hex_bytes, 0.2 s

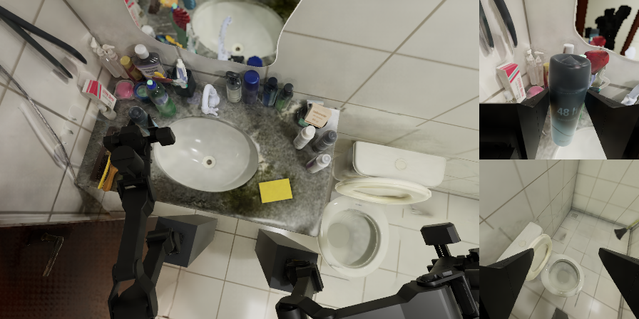R 511 647 -105, 73 66 19, 26 -1 -96, 86. L -290 731 265, -15 25 96, 99 -2 16, 39. Camera 927, 0 98 20, 100 0 0

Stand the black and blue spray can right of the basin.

8008008008008008000007C4ACD79B62E7DF882FFF
